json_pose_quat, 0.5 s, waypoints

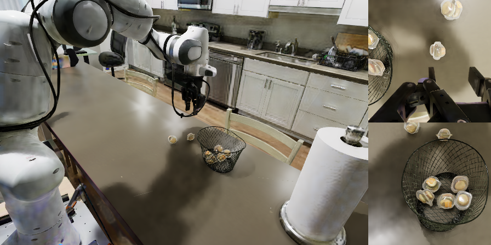R 632 65 153, -1 0 -100, 13 99 0, 49. Camera -7 -516 568, 63 61 -48, 72 -70 5
{"arm": {"position": [0.632, 0.065, 0.153], "rotation": [0.003, -0.066, -0.998, -0.001], "gripper": 0.049}}

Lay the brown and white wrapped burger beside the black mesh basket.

{"done": true}
